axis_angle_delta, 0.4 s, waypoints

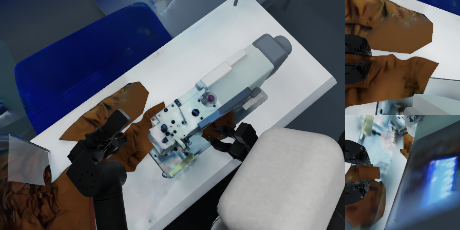R 270 -144 44, 71 19 -67, 26 -97 0, 26. L 460 106 47, 13 -41 -90, -99 -13 -9, 9. Camera 180 108 1071, 22 -17 -96, -62 -78 0

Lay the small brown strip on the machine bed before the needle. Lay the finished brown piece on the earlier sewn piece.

right position: -0.3 7.5 -1.1; rotation: 0.02 -0.03 1.00 16.9; gripper: 0.0
left position: 8.8 -1.8 -0.1; rotation: 0.06 -0.90 -0.43 11.6; gripper: 0.0
